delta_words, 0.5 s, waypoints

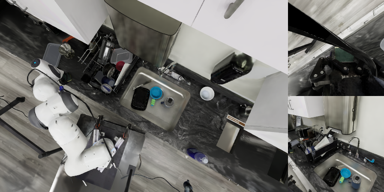R -693 1196 354, 2 100 -1, -43 2 90, 88. Camera 1346, 0 99 16, 100 0 0

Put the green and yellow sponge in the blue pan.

R left 2 down 2 away 1 tipaway 1 tipleft 1
